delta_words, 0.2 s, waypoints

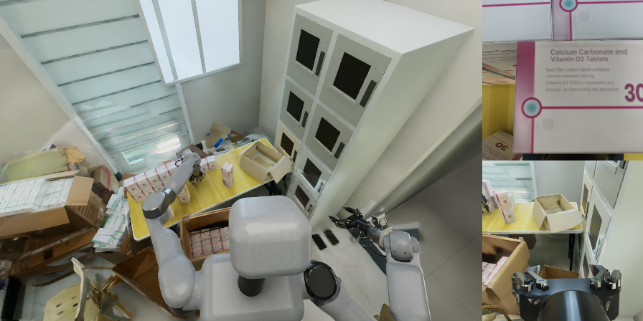R 432 948 453, -37 60 71, 88 0 47, 88. L -316 1192 788, -10 98 18, 88 0 47, 41. Camera 1212, -1 77 63, 100 2 0

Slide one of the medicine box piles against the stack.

L right 14 up 5 near 10 tipaway 0 close 1
